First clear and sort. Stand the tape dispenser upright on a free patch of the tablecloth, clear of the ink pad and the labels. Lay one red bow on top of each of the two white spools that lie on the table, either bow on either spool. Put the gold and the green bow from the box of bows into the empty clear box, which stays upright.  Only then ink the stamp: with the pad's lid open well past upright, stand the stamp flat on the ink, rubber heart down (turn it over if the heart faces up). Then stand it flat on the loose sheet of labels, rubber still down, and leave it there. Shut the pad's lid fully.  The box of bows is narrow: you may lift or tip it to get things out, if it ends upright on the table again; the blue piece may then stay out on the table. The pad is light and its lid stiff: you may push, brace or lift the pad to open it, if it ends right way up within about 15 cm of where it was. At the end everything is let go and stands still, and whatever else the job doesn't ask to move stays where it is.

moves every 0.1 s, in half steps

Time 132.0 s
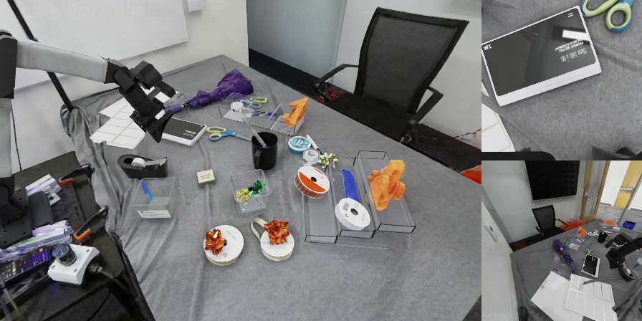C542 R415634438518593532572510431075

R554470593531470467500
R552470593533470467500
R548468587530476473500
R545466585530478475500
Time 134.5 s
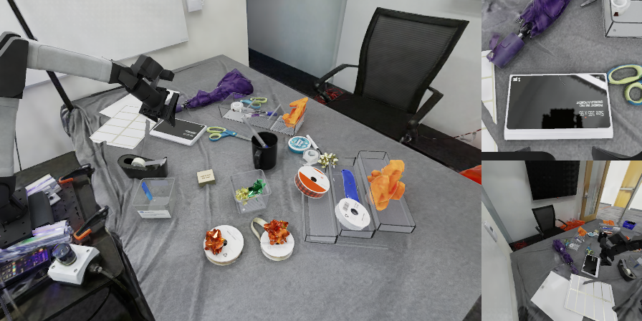C542 R423633454525582552589502455075

R498504496
R498502496
R498502496
R500502496
R500502494
R500502494
R500502496
R500502496
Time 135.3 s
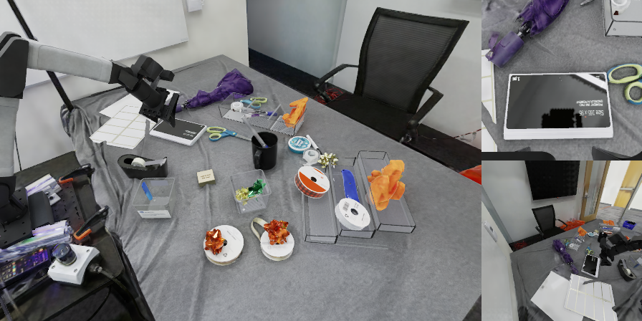C542 R423633454525582551589501455075

R512508524504500498500
R523514552508500496500
R527514562510498494500
R531512575514498492500
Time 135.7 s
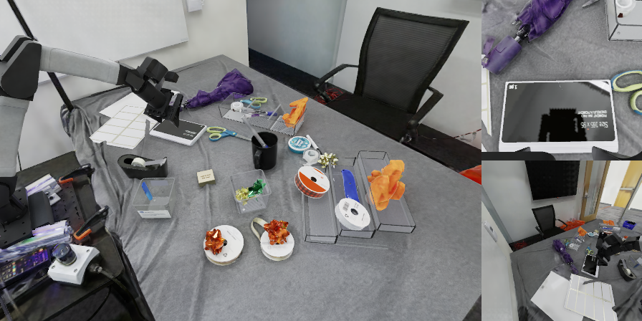C542 R425637459524582552589502455075

R537504583518500490500
R539498577518500488500
R543498583520500488500
R541500585520500488500
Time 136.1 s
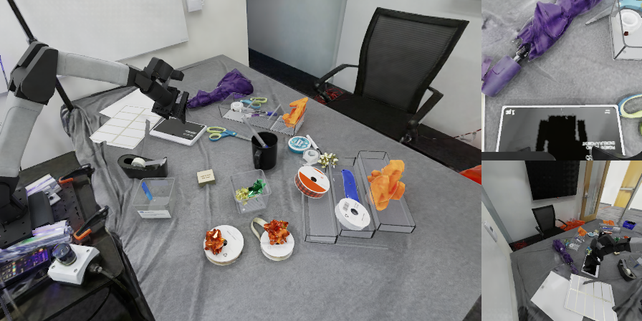C542 R430639470527578556590501456075

R539500579518500490500
R537506581518500490500
R535510581518500492500
R529506565516500492500
